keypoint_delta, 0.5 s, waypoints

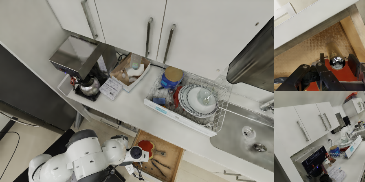R -20 1272 56, -3 100 -2, -57 0 82, 46. Camera 1185, -1 89 45, 100 1 0

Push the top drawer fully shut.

R499426481503500505500499503
